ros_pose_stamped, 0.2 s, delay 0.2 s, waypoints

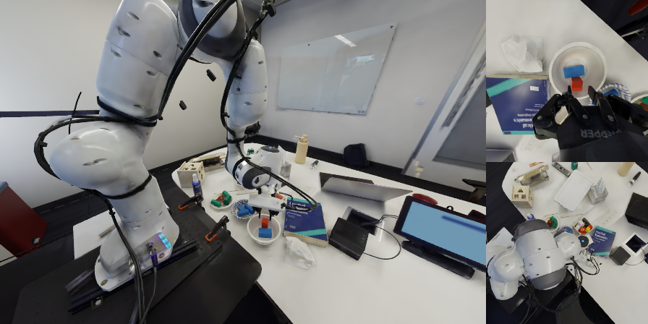R 391 -166 93, 0 1 -100, -46 89 1, 45. Camera -24 -436 631, 64 62 -45, 69 -73 -2
pose: {position: {x: 0.3912, y: -0.1657, z: 0.0931}, orientation: {x: -0.236, y: 0.972, z: 0.005, w: 0.001}}
gripper: {position: 0.0453}

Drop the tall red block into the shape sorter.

pose: {position: {x: 0.3911, y: -0.1688, z: 0.0878}, orientation: {x: -0.234, y: 0.972, z: -0.001, w: -0.002}}
gripper: {position: 0.0458}
